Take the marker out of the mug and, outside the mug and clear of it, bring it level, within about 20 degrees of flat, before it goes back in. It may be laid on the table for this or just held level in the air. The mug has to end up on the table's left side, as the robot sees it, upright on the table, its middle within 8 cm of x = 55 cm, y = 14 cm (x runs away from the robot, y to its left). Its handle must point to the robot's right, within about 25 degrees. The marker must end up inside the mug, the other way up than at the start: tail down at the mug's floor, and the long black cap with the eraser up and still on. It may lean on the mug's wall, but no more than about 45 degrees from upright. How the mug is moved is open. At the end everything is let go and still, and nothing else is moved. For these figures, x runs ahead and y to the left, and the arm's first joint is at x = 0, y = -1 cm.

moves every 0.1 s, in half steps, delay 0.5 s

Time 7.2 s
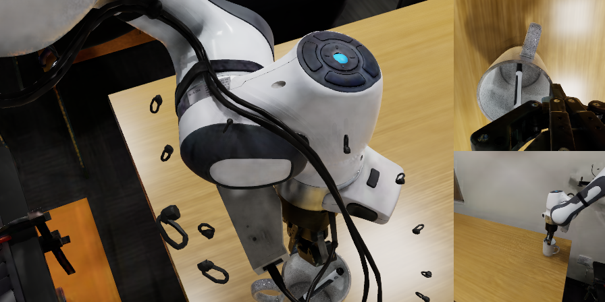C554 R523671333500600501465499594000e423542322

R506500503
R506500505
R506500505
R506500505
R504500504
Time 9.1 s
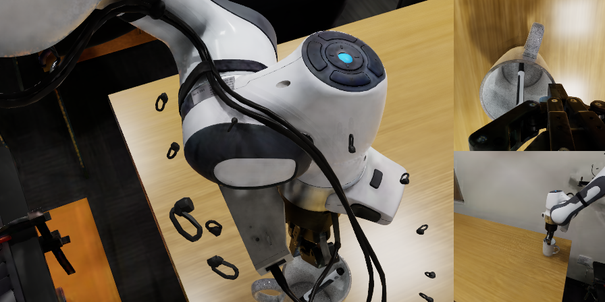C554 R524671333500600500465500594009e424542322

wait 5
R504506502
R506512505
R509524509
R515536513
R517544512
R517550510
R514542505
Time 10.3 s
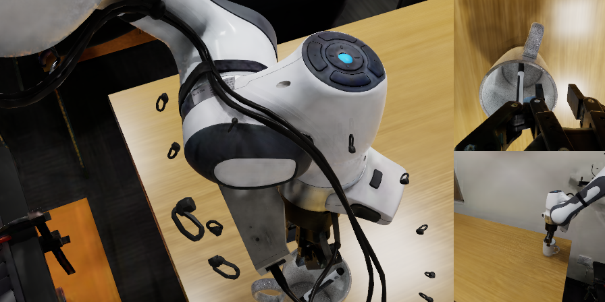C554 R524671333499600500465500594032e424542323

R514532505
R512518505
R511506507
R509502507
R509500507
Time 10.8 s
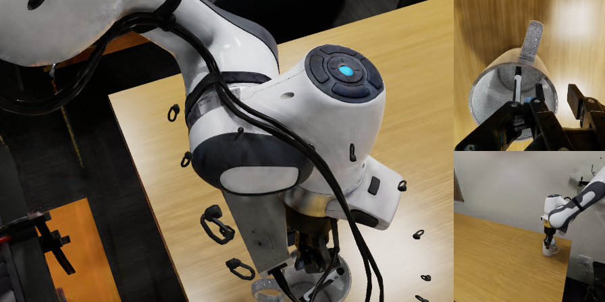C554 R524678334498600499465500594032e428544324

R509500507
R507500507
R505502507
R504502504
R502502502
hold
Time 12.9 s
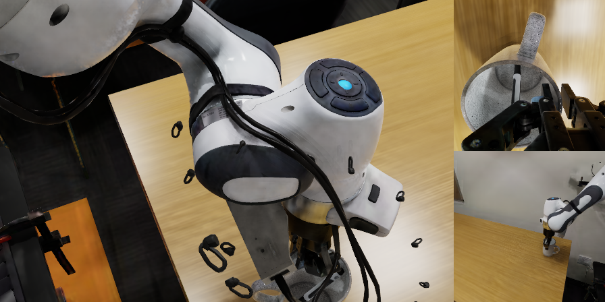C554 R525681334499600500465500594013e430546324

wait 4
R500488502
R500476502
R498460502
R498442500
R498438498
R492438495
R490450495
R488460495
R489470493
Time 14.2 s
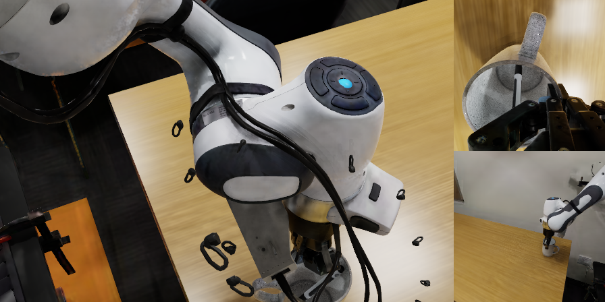C554 R526680335500600500465500594005e430546324

R489474493
R489474493
R489474493
R491476493
R495480493
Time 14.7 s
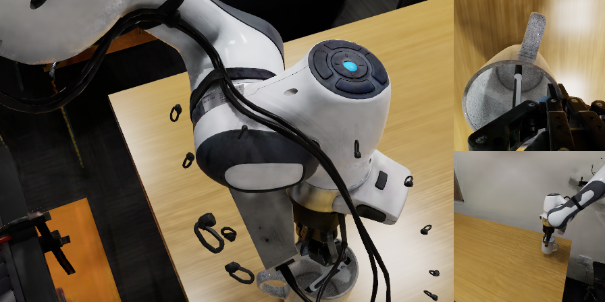C554 R527675335501600501465499594005e428544324

R497490494
R497498494
R498504496
R498506498
R498506500
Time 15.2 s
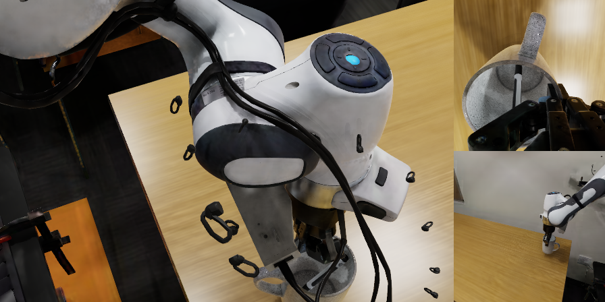C554 R526673335500600501465499594005e426543323

R498506502
R500506502
R502504502
R504502500
R504502500
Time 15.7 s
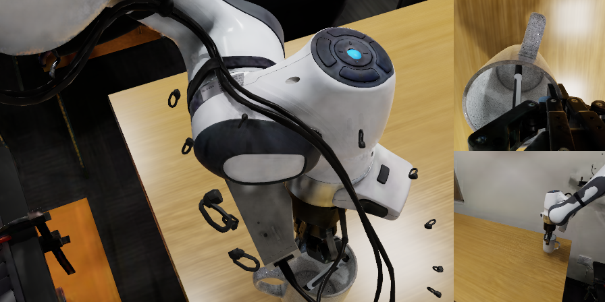C554 R525671334499600500465499594005e425543323

R504502500
R504502500
R504502500
R504502500
R504502500
R504502500
R504502500
R499502508500494498495
R494500518500486498495
R478498542500466500495
R464494563500448500495
R447490587502428500495
R434482602502416500495
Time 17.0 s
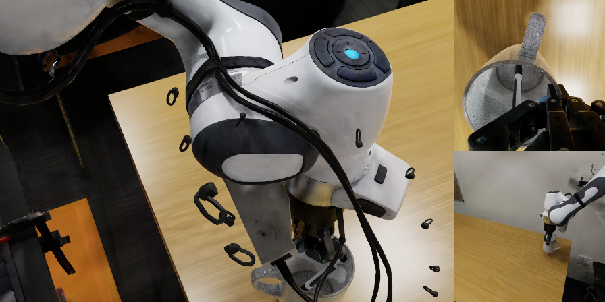C554 R525672335499600500465500594005e425543323

R425476607502408498495
R422472605502404498495
R422474603502404498495
R422476599502404498495
R424480597502404498495
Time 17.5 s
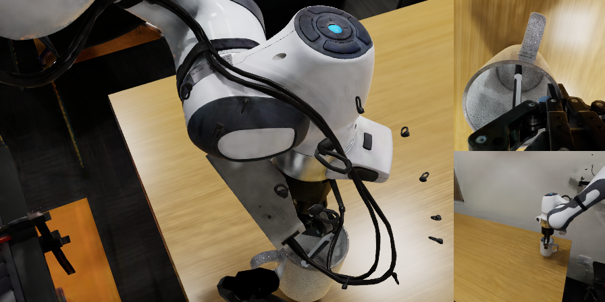C554 R521673344499600499442500582005e424542325

R426484597502404498495
R428488598502402498495
R430492598502402498495
R430494600502402498495
R432494600502404498495
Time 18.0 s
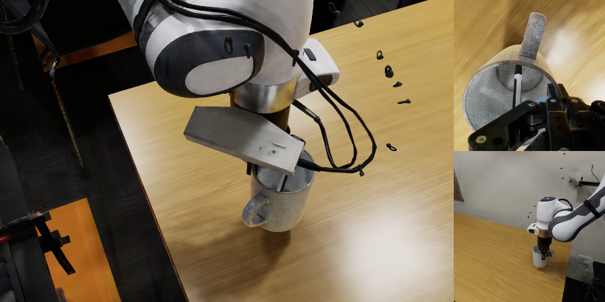C554 R509671366499600499406499535005e419540328

R439500593502410498495
R446504585502416500495
R459516566502432500495
R471528553502446500495
R487536535502466500495
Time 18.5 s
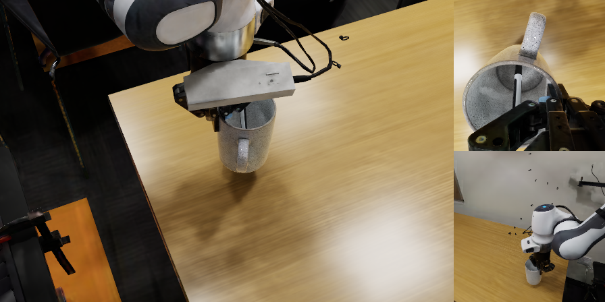C554 R496671387499600499403499475005e415539332

R496540522504478500495
R503536512504488500495
R505528507504492500495
R506518505502494500495
R506508503502494500495
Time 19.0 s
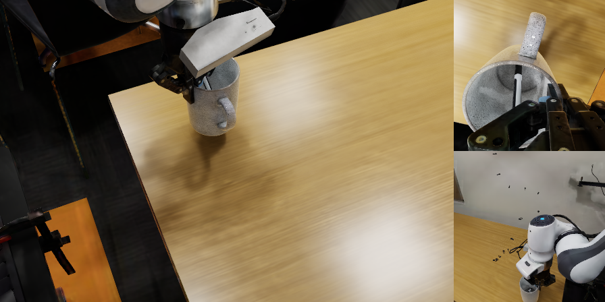C554 R486673401500600498423499436005e415540336

R508502503
R508498505
R508496505504496500519
R508496505504496500519
R508496503502496500517
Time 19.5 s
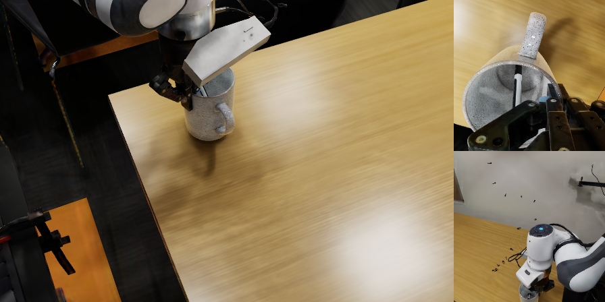C554 R485680403500600499427499432005e419542338

R502498500502498502507
hold
R494504499
R492504501
R492504501
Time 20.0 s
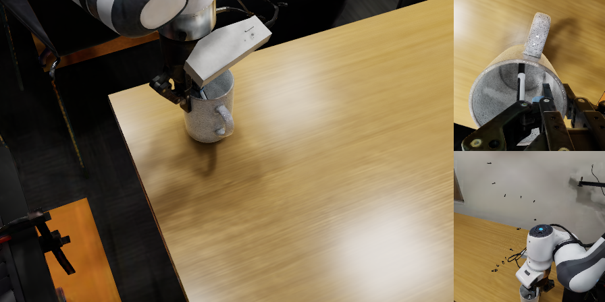C554 R485680403501600499428500431021e419542338

R492504501
R494504499
R496504498
R498484498
R498466498
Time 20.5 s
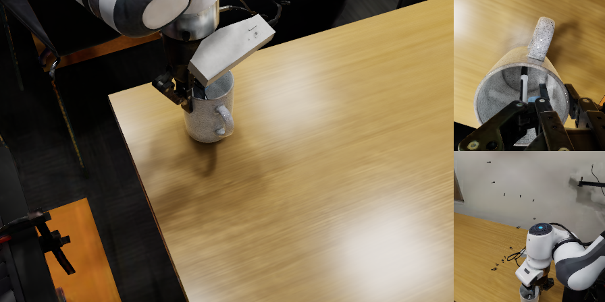C554 R486679403501600500428500430024e419542338

R502434500502500502500
R506406505504500504500
R518408518513504511500
R529424529520506518500
R535450536524506522500
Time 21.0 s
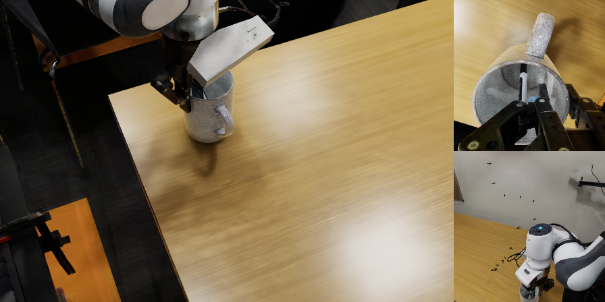C554 R486680404500600500428500430024e419542338

R539472536524506522500
R531488531518504520500
R523498528513502515500
R514500521505500511500
R509500515501500506500
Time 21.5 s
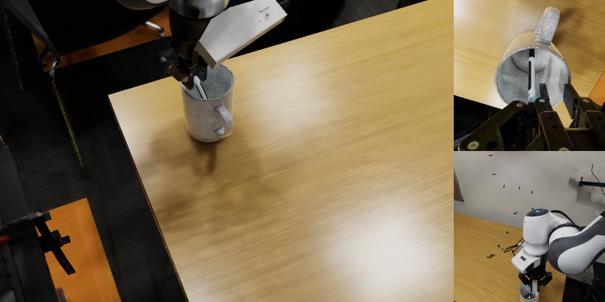C554 R488668407493599509426501432024e416540335

R505498511
R503496506
R502494504
R502494504
R504496502
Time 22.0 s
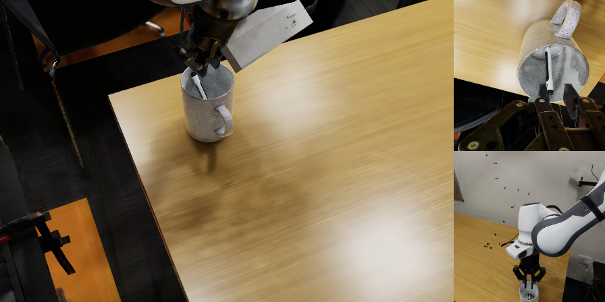C554 R492665411484597519425501434024e421542335

hold
hold
hold
hold
hold
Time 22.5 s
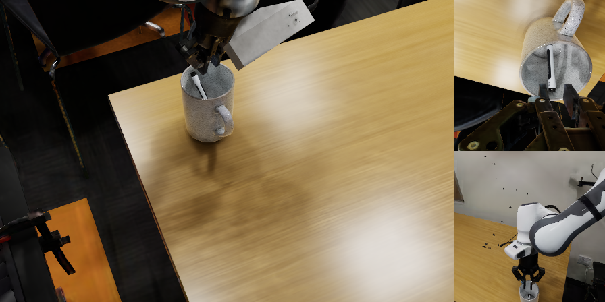C554 R492665412483597519425500434024e422543335

hold
hold
R496506498500498500500
R492512497
R486528499500494500500
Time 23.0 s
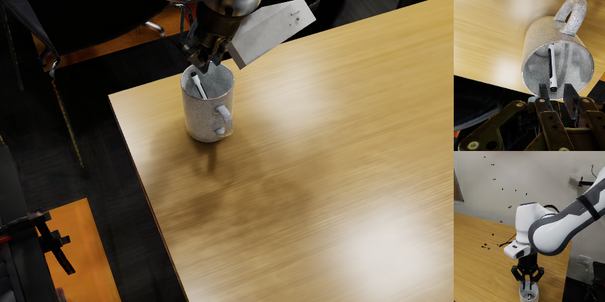C554 R493665412482597519425500434024e423543336

R480542500500492500500
R480554504500492498500
R481562508500492496500
R487560511503494494500
R489556511503494492500
R493546509503494492500
R495538508503494492500
R497526506501494492500
R497520506501494492500
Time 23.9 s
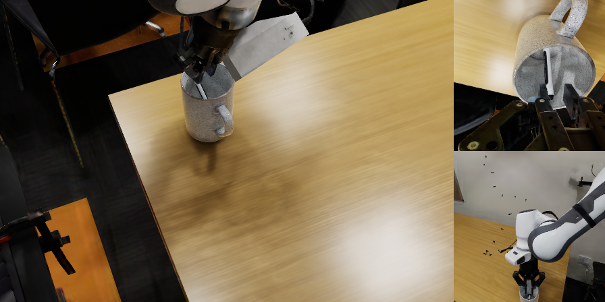C554 R490672412479596518426497433024e425545337

R500514504501494492500
R500510502501496492500
R502508502501496492500
R502506502501496492500
R502506502501496492500
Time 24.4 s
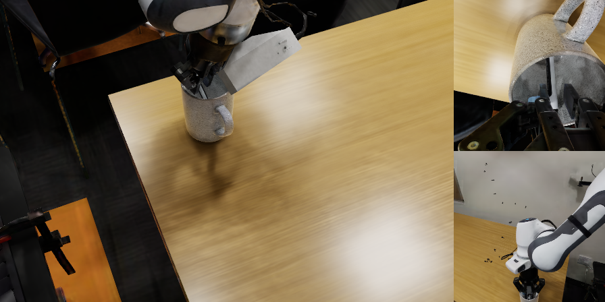C554 R488679414479596518426497433024e428547339

R502506502501496492500
R500506500501496492500
R498504498500496496500
R498502498
hold
R500496498
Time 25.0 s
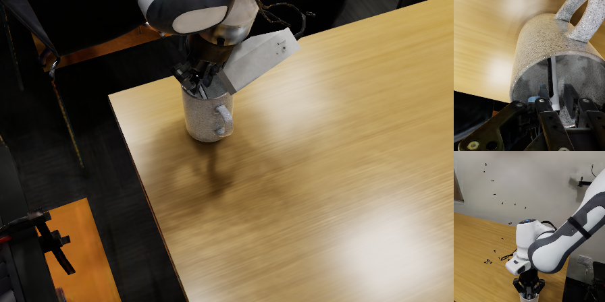C554 R488680414480596518426498432024e429548339

R500496498
hold
R500496498
hold
hold
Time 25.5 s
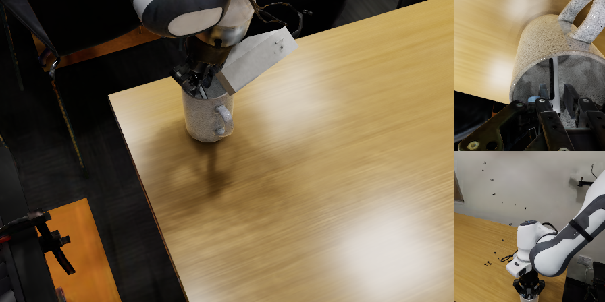C554 R488681414482597518428499431024e429548339

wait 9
R496500498500500500476
R498500498500500500476
R498500500500500500480
R500500500500500500490
R500500500500500500491
R500500500500500500491
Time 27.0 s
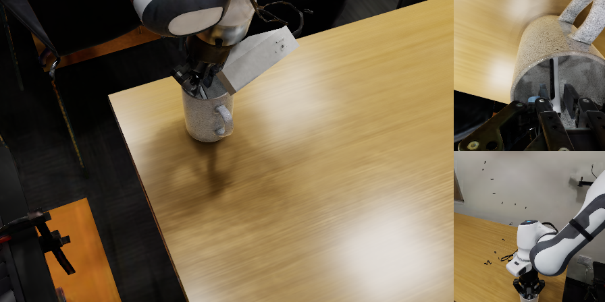C554 R488680414482597518428500431022e428547339

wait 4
R500488502
R498474504502500502491
R495448506504500504491
R491424507505500507491
R487400515506502505491
R482384520
R477378526502500502491
R475380526498502502491
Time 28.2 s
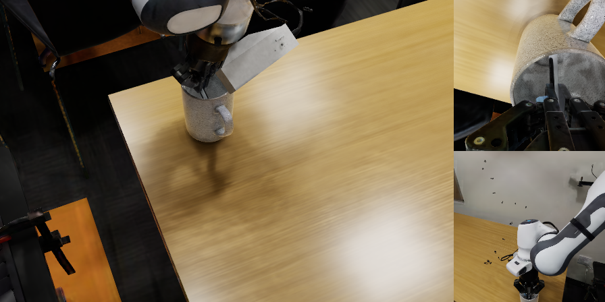C554 R488679414482597518428500431010e427547338

R479398526
R484414523498504500491
R490442519
R492462515
R497480514498506504491
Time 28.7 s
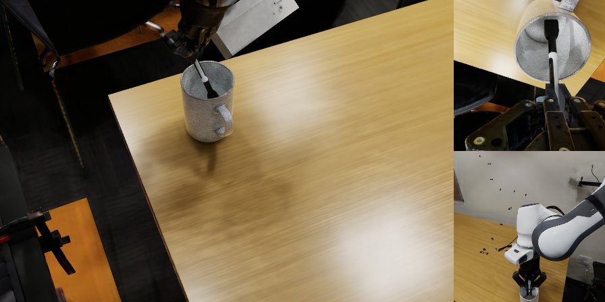C554 R486661416482596520429501430010e419541335

R499490512498506504491
R501494512498504504491
R501496512
R503496512
R503496512
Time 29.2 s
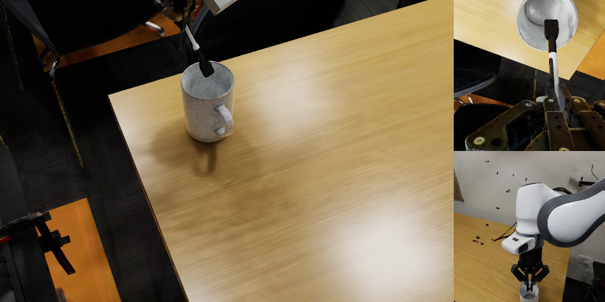C554 R483648418483597519429502429010e411538333

R505496511
R505500507
R506504505
R506508503
R506508501
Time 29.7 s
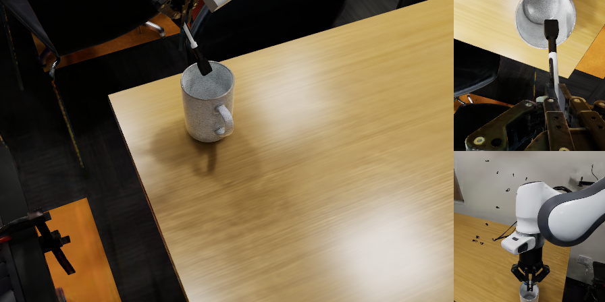C554 R482647418483597519428501430010e411538333

R504504500
hold
hold
R498496500
R498498498
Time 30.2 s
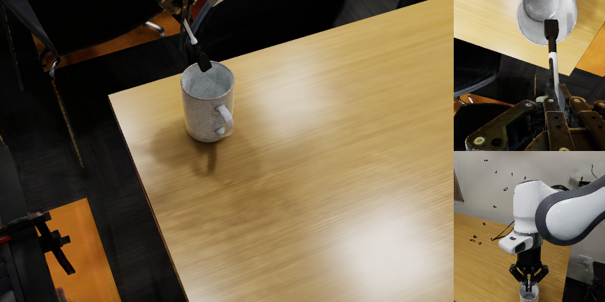C554 R483646420482597518428500431010e411538333

R498498498
R498498496
R498498496
R498498496
R498498496
R498498498
R498498498
R498498498
R498498498
R509502487496504498491
R520506478492506495491
R551514451483514488491
R575522431476522482491
R596528419470528477491
R609532416468530475491
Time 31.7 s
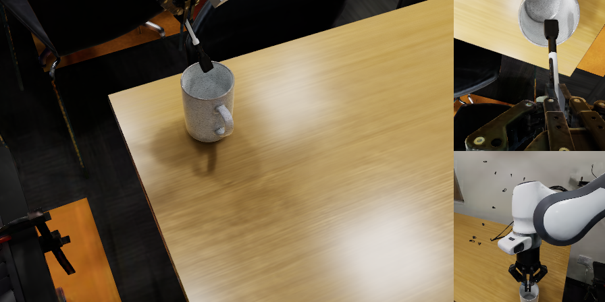C554 R483647420482597518428500431010e412539334

R614540421468530475491
R617548429468530475491
R614564439466530475491
R610580446464530476491
R599602455462532480491
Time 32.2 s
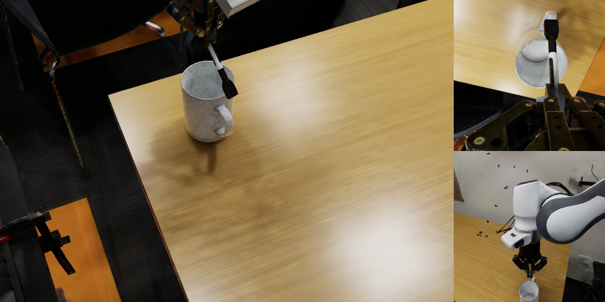C554 R494649406493600504421497439010e413539333

R590618461460532482491
R582632464457532486491
R580640466457532486491
R575640471459530486491
R573640475459530486491
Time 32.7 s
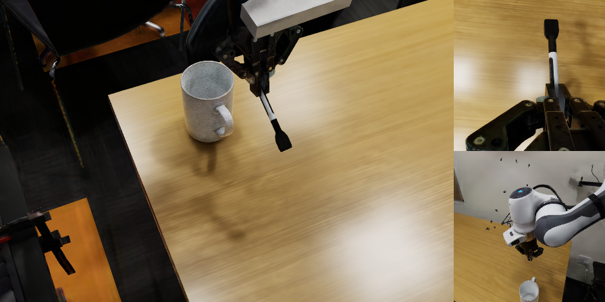C554 R514656387508597479410498456010e421543336

R562626484467524489491
R551616495475518492491
R536598505484510494491
R525582510492506497491
R515564511
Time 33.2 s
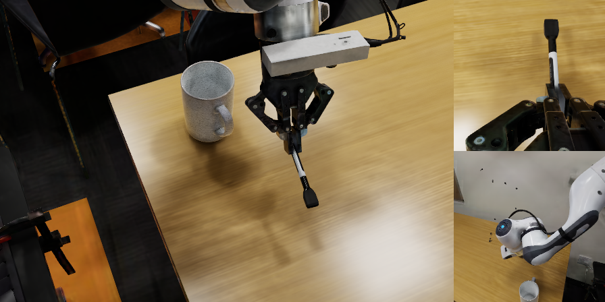C554 R526677375511586450403498475010e436557347

R509552513
R507540513
R503534512
R503530510
R501528510
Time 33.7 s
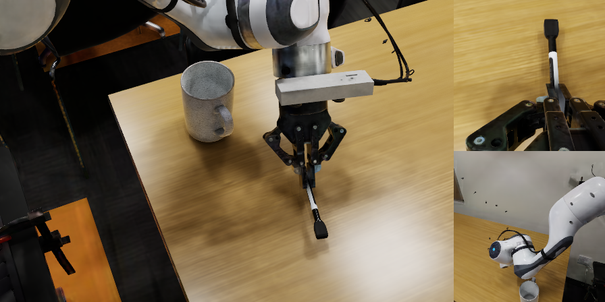C554 R533694372509578438401499484010e446573356

R501526510500500500529
R499526510500500500529
R499526510500500500527
R499524510500500500517
R501518508500500500507
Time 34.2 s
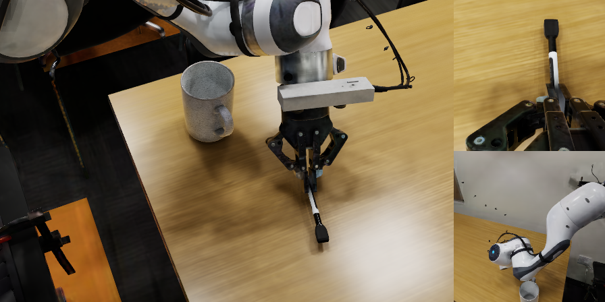C554 R534697372509578438401500485010e447576357

R504510504
R504502502
hold
hold
hold
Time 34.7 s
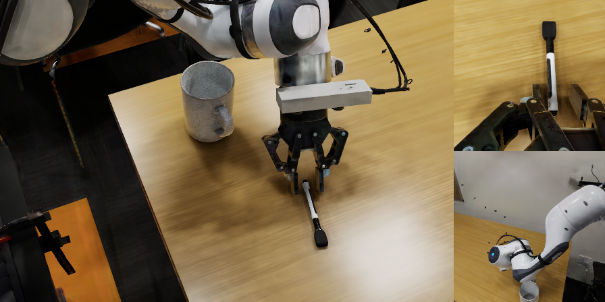C554 R534699373509578438401500485038e448577358

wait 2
R498486498
R498474498
R499460492510500503500
R497446486520500504500
R495454471541500508500
R490468463561498512500
R483480452573498515500
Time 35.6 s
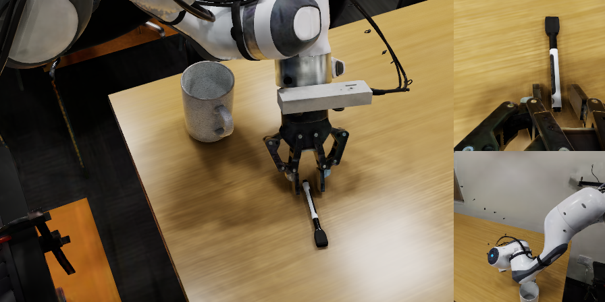C554 R534700373509578438401500485038e448578357

R479484446579498516500
R475486449581496514500
R474484455579496512500
R474484461579496510500
R477484466578496508500
